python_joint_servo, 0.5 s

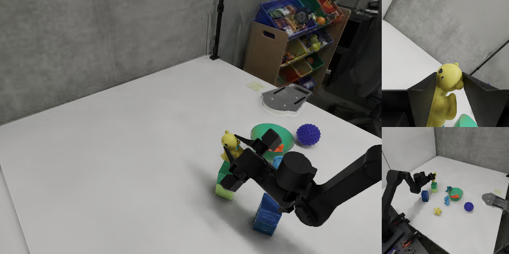R joints 14 145 71 78 21 -42, 585 85 207, 99 -11 4, -11 -75 66, 37. Camera 299 490 675, 57 -51 -65, -65 -76 2
arm.servo_j([0.248, 2.539, 1.233, 1.354, 0.361, -0.733])
arm.gripper.move(0.037)

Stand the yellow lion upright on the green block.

arm.servo_j([0.262, 2.650, 1.283, 1.451, 0.382, -0.760])
arm.gripper.move(0.033)
